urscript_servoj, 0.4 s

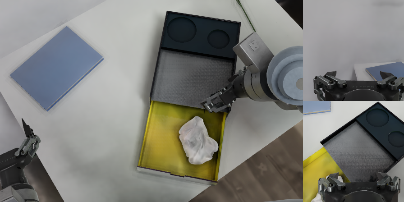R joints -127 -2 74 140 123 -29 52, 331 -252 110, 39 9 -92, 13 -99 -4, 91. L joints 75 -81 -32 -115 -9 25 6, 537 206 107, 95 -14 -28, -15 -99 2, 103. Camera 135 63 931, 30 -20 -93, -56 -83 0
servoj([-2.2132, -0.0428, 1.3001, 2.4398, 2.1423, -0.5056, 0.9085]) # right
rq_move(30) # right
servoj([1.3097, -1.4117, -0.5551, -2.0105, -0.1561, 0.4370, 0.1075]) # left
rq_move(0) # left

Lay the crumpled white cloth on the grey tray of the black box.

servoj([-2.2978, -0.4056, 1.4056, 2.4395, 2.5285, -0.2412, 1.1120]) # right
